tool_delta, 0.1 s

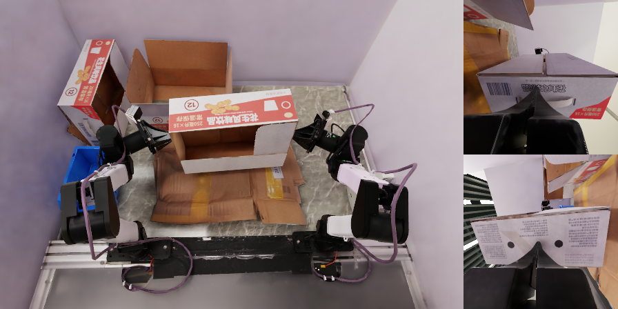R 211 691 489, -88 -2 47, -7 99 -8, 0. L -159 708 482, 85 -2 53, 2 -100 -6, 0. Camera 943, 3 86 50, 100 -4 0

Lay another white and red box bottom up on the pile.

R488492503499494479500 L494516505500493519500
